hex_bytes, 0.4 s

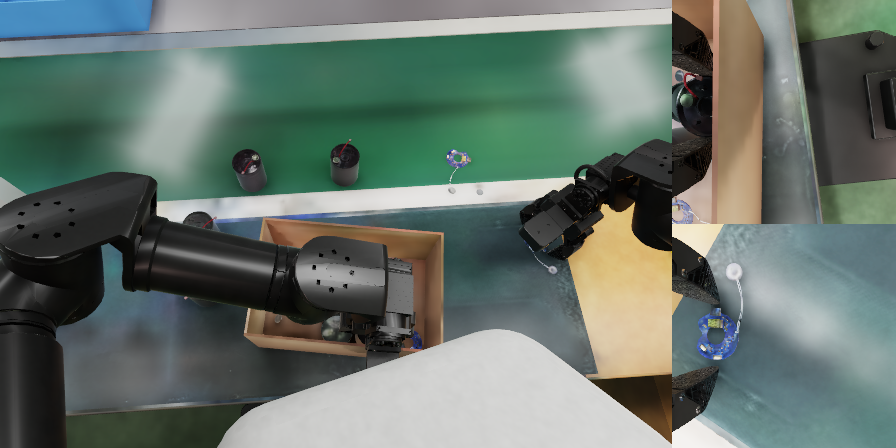R 410 855 314, 1 100 1, -56 0 83, 64. L 64 773 119, 0 100 0, -100 0 9, 59. Camera 861, 0 93 38, 100 0 0

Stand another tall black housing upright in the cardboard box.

8008008008008008004E88027FB855800800800712
